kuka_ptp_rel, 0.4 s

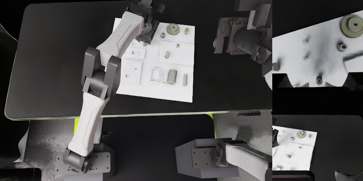R joints 0 73 72 -40 0 -1, 341 -252 237, 75 0 -66, 1 -100 1, 74. L joints -27 145 131 -51 -1 1, 495 4 37, 39 -18 -90, -45 -89 -2, 35. Camera -8 54 786, 35 -1 -94, -4 -100 0

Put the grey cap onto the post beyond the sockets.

L: PTP_REL {A1 -0.10, A2 0.93, A3 -0.02, A4 0.87, A5 0.00, A6 -0.07}
L: GRIP(35.7)
